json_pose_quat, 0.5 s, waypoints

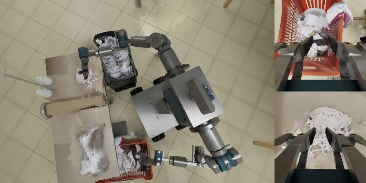R 605 -575 36, 34 -4 -94, -10 -100 1, 32. L 482 312 -104, 46 -12 -88, -28 -96 -1, 46. Base. Camera 306 -40 1394, -7 -14 -99, -90 43 0
{"right": {"position": [0.605, -0.575, 0.036], "rotation": [0.012, 0.984, -0.046, 0.174], "gripper": 0.032}, "left": {"position": [0.482, 0.312, -0.104], "rotation": [0.030, 0.960, -0.137, 0.242], "gripper": 0.046}, "base": [0.000, 0.000, 0.000]}

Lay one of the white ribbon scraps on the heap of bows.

{"right": {"position": [0.586, -0.515, 0.051], "rotation": [-0.032, 0.955, 0.247, 0.161], "gripper": 0.048}, "left": {"rotation": [0.029, 0.960, -0.137, 0.242], "gripper": 0.048}}
